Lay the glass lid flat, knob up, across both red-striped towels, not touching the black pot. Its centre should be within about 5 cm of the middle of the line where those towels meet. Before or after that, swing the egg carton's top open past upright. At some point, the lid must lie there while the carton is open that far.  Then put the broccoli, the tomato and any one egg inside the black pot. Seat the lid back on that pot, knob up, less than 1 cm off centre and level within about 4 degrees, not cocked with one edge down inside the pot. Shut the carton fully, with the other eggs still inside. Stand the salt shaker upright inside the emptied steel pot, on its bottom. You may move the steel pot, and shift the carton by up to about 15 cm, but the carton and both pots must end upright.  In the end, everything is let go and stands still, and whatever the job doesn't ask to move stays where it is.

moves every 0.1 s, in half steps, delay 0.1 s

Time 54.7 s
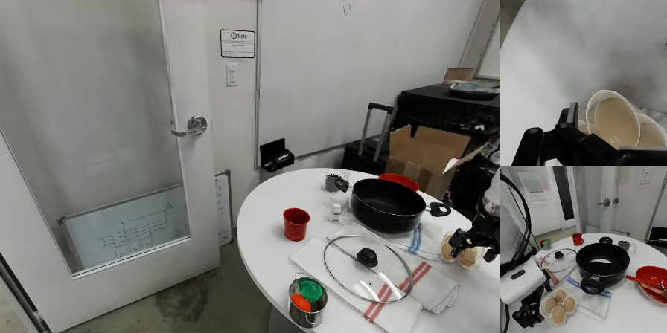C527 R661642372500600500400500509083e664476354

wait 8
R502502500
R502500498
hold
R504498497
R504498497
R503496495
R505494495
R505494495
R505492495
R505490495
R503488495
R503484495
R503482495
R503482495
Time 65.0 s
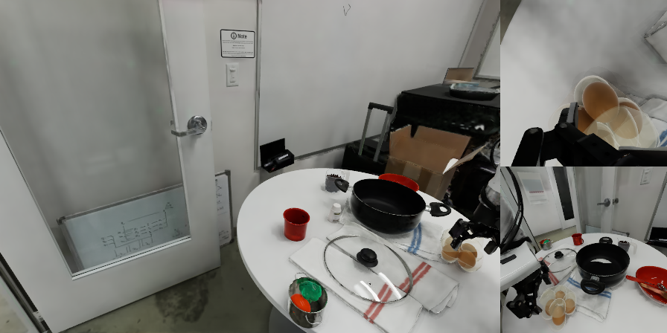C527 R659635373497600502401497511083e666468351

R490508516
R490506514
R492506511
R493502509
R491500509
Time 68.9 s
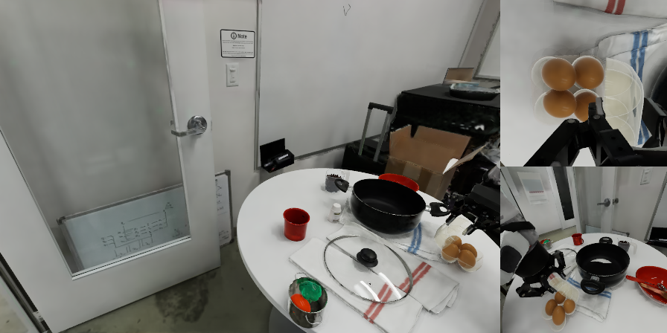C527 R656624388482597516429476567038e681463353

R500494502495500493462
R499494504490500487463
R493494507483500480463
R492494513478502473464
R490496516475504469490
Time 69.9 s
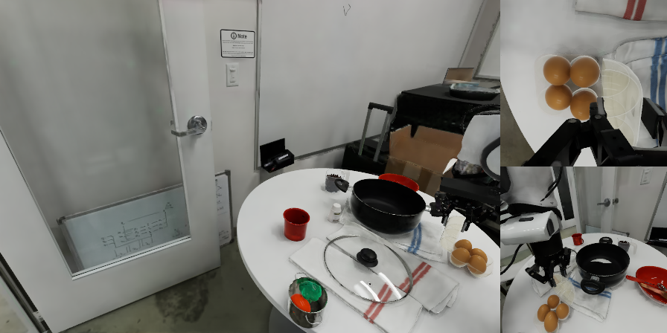C527 R654622387508599490429513569036e666458345

R500516516480504477490
R500522516483504478490
R498526514485504482490
R498528512488504486490
R498528512492502489490
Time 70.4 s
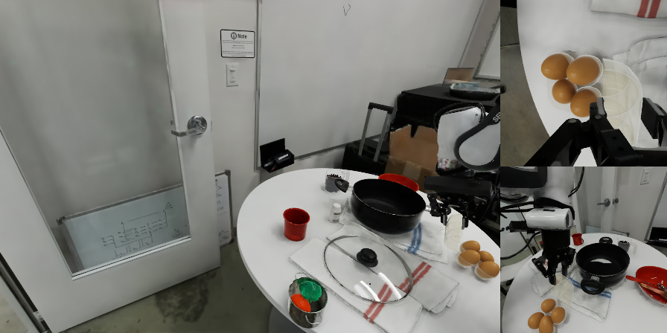C527 R654622388521595478433530568036e661460344

R498526512495502493490
R498522512
R496520513
R495518511500500498516
R495516511500500498516
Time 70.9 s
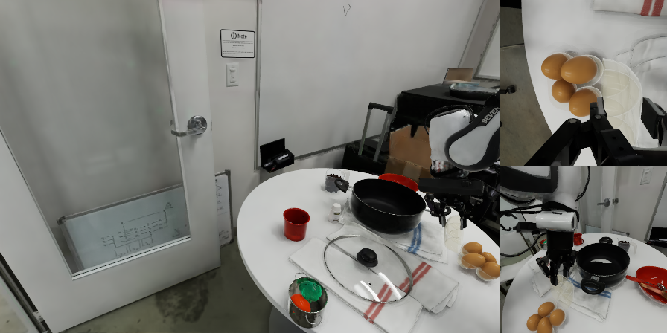C527 R654623388523594475435534568036e659463345

R495514507500500498516
R497512505500500500511
R498508502
hold
hold
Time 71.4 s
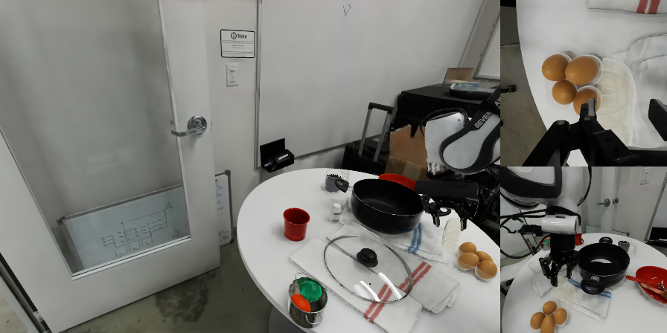C527 R654625389524594475436535568052e657465346

hold
hold
hold
hold
hold
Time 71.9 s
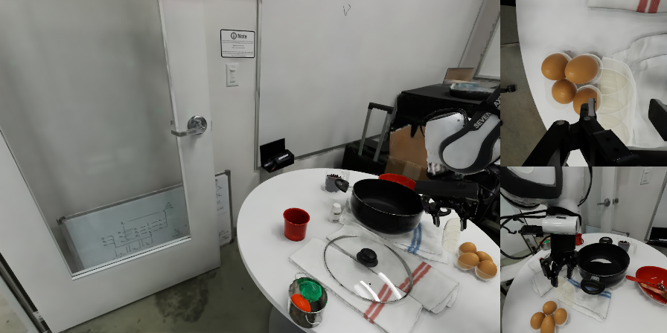C527 R654625389524594475435535568052e657465346

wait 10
R497498496
hold
hold
hold
hold
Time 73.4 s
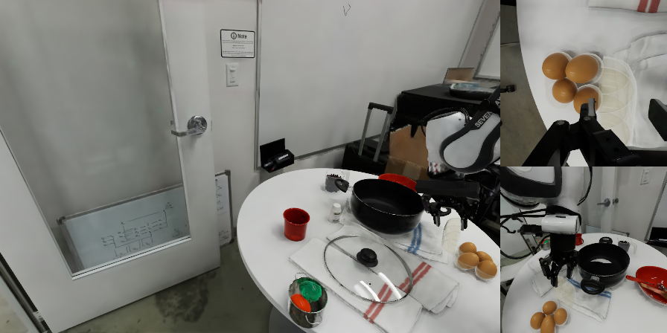C527 R654625389524594475435534568052e658464345

hold
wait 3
R500474502
R500448502
R517430492508520503500
R533422479515538506500
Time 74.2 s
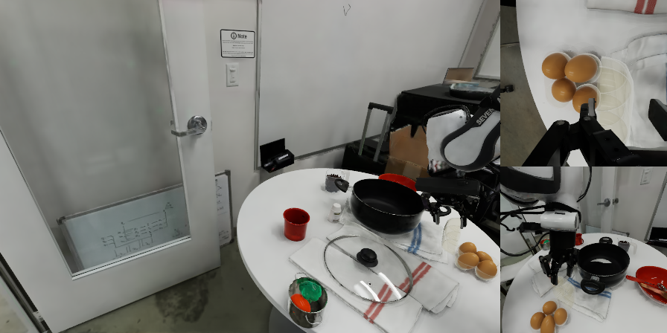C527 R653621390522595476435532569052e660461344

R554444468521554507500
R567470462525560508500
R580500452527566508500
R585520447527568508500
R591536445527568508500
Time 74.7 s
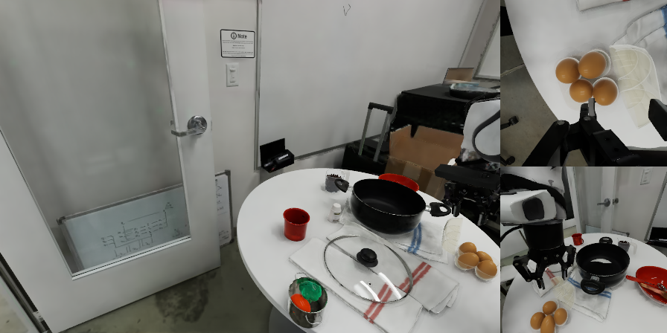C527 R664616385508599487464515592052e668453341

R589544445525566508500
R574540453521556507500
R560540465517546506500
R530530482511530505500
R505522495505518503500
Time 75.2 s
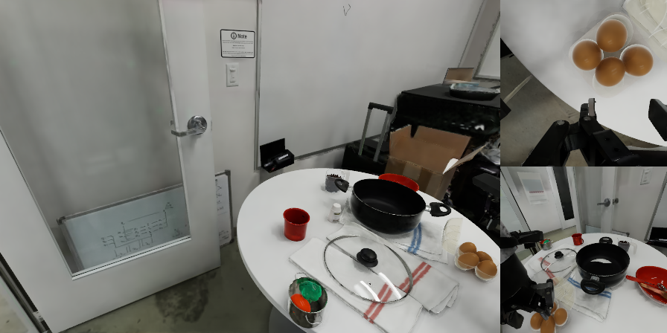C527 R680622375501600499495501600052e678454346

R490516503502510502500
R485512506
R487512506
R488512504
R493512505
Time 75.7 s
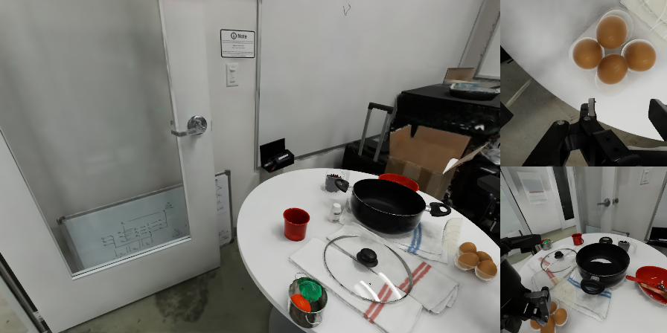C527 R680623375500600500499500600052e681456348

R495510507
R497508507
R499506504
hold
hold
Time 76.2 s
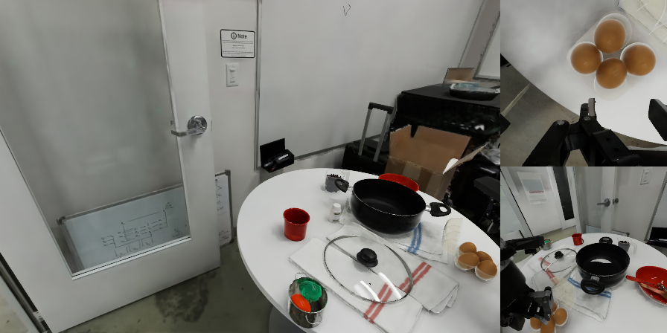C527 R679624376500600500500500600052e681457348

hold
R504498499
R504496499
R504498499
R504498499
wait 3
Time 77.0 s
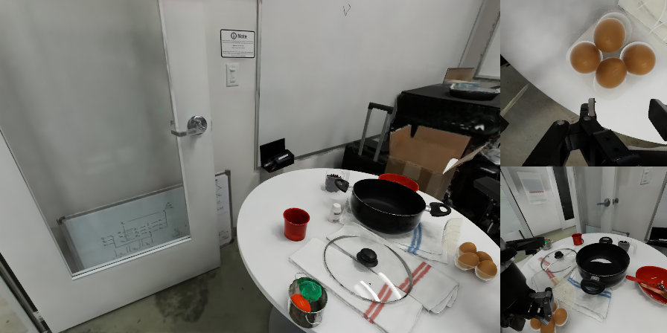C527 R679625376500600501500499600052e680459350

hold
R500520500
R500544500
R500564500
R498578500
R496576503
R495568505
R493558507
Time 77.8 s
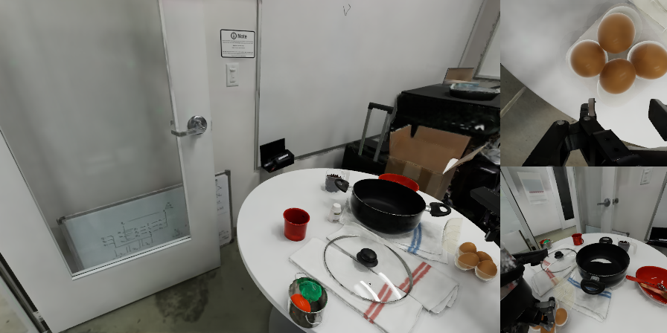C527 R680634375502600500500500600052e679466354

R491552507
R491546505
R491544505
R492534503
R490524503
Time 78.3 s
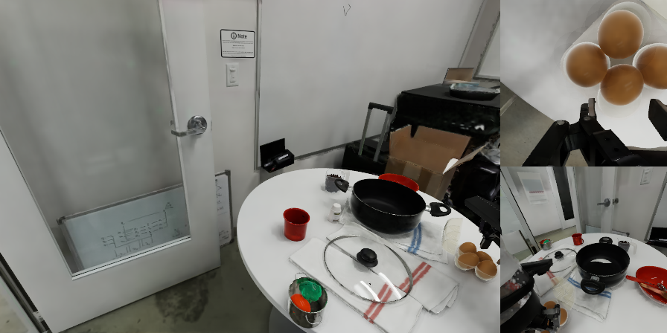C527 R680641375502600500500500600052e679473358

R490516503
R490510503
R490508501
R492508501
R494506501499498504460
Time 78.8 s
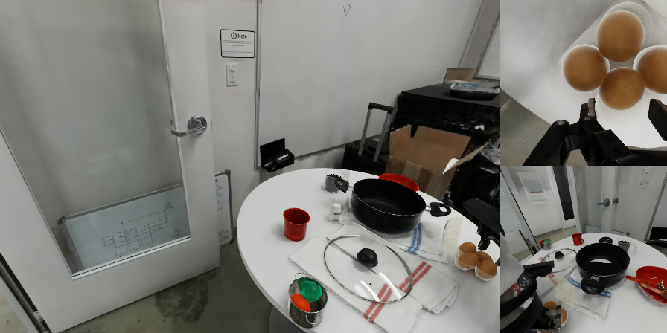C527 R679642376501600500500500600051e680475359

R496506501499498504460
R498504500498498502460
R498502500498498502460
R498502498500498500463
R498502498500498500463
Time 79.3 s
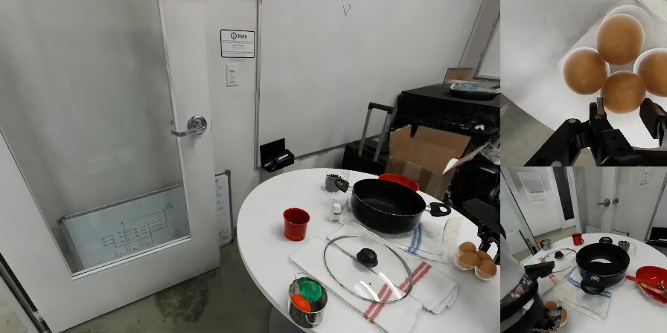C527 R679642376500600500500500600037e681475359

R498502498500500500463
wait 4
R498490498
R498478498
R498466498
R500454498
R502438498
R503424495
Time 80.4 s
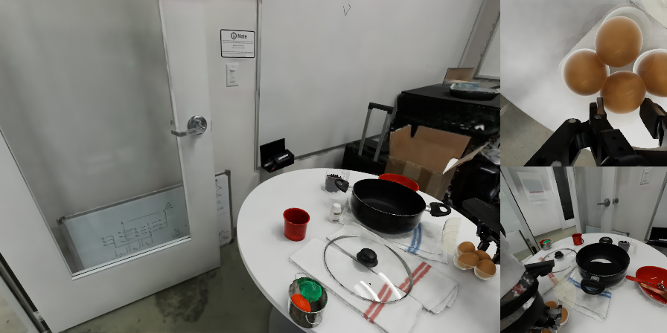C527 R679641377500600501499499600036e681473358

R503412493
R503406490
R504422487
R504440485
R506458483
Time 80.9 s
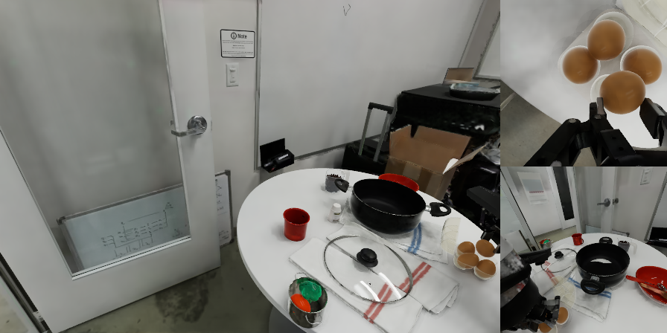C527 R678631378499600502498498600036e681466354

R506470483495502497490
R506476485495502497490
R506476487
R507476491
R507480495
